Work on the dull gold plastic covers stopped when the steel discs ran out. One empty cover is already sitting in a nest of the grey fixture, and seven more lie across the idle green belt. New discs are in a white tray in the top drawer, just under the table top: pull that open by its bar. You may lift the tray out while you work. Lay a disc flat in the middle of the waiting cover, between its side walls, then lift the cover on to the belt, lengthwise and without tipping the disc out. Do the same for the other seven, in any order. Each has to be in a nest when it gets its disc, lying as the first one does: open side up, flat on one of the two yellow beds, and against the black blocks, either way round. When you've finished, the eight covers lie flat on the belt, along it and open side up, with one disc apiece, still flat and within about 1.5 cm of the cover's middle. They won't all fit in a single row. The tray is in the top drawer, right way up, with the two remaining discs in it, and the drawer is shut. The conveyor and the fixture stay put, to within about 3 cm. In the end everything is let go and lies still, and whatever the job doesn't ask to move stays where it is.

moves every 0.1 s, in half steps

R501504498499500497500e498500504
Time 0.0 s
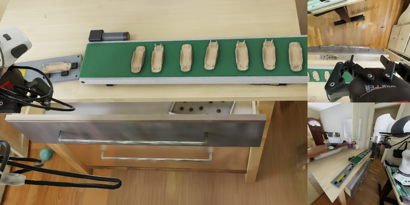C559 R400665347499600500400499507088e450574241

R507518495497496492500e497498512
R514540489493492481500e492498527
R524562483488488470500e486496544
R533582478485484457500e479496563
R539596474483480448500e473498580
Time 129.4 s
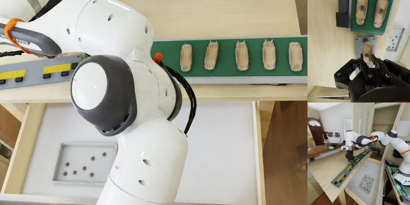C559 R394689412501600503498503400033e474618321

R671466500492504503490
R685494493491504505490
R687504490493502505490
R679502488495502506490
R670496493497502507490
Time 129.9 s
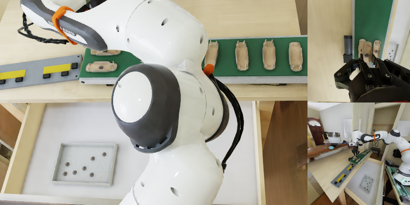C559 R428688414503600501491501400033e490615312

R661496497498500508490
R655498501498500508490
R618524503500498509490
R582548506500498509490
R534556507502494510490
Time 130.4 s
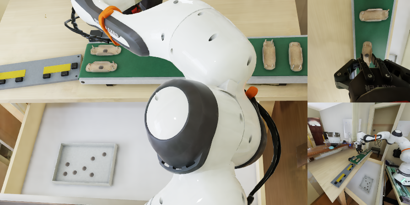C559 R460692412503600499485499401033e503615302

R503556512503492508490
R487534514503492508490
R486514515503492508490
R487500518504494506490
R490496520504494506490
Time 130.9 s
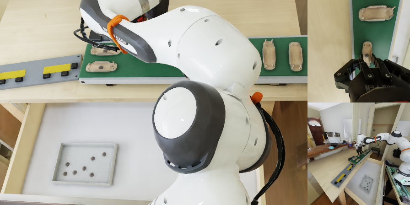C559 R461699411502600498486498401033e505618302

R490494520504494506490
R490494520504494506490
R490500517504494506490
R492508516502496505490
R495512511
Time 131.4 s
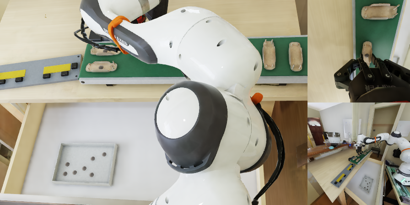C559 R460699412501600500488500401033e505619303

R497514510
R497510510
R498506508
R498502508
R500500509
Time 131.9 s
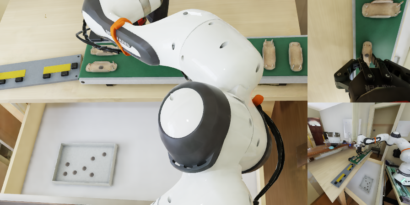C559 R459701413500600500489500401033e506620303

R500500509
R501500507
R501500507
R502500505
R501502503
hold
